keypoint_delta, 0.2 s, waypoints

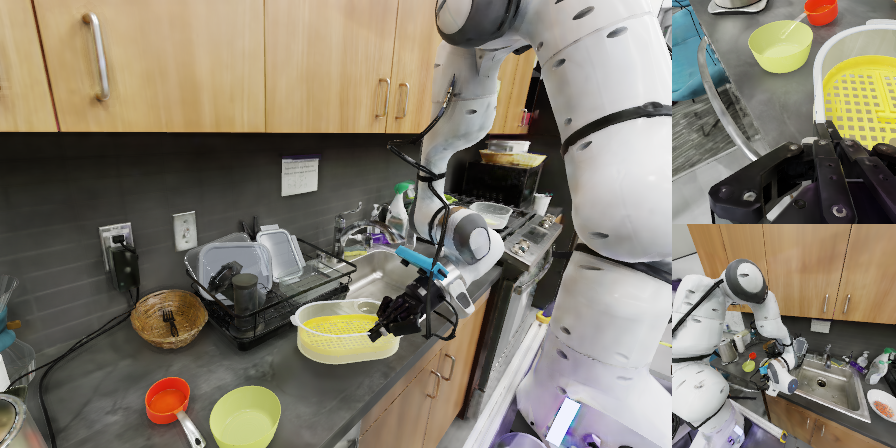R 103 427 568, -78 51 -36, -34 13 93, 4. Camera 547, 2 32 95, 100 -6 0

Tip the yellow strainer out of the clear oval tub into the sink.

R501499501498499504501498495
